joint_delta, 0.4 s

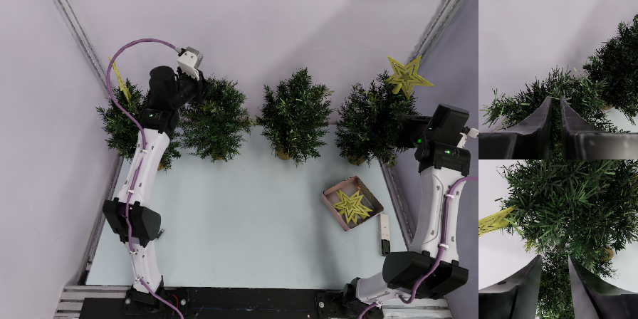R joints -20 92 106 -45 -1 81, 442 -420 375, 81 -26 -52, -53 2 -85, 36. L joints -10 116 128 -17 24 3, 568 142 414, 83 -55 -8, -56 -83 -1, 10. Camera -82 33 980, 55 2 -84, 2 -100 -1

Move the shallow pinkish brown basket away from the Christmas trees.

R528466428406443288501 L499516539474498498490
